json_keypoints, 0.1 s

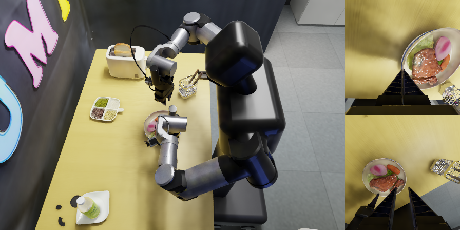R 290 -230 165, 0 -8 -100, -55 -83 6, 34. L 265 -57 54, 9 -18 -98, 42 -89 20, 4. Camera 228 516 1183, 2 -55 -84, -100 -5 0
{"right": {"points": [290.0, -221.0, 284.9, 304.9, -207.7, 163.6, 275.2, -252.7, 167.0]}, "left": {"points": [254.4, -35.2, 172.0, 269.7, -67.3, 56.8, 259.9, -46.4, 52.1]}}

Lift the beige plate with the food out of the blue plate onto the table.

{"right": {"points": [289.9, -221.0, 284.9, 304.7, -207.8, 163.5, 275.2, -252.4, 166.9]}, "left": {"points": [255.3, -34.4, 176.3, 269.8, -65.0, 60.8, 261.5, -47.3, 56.8]}}
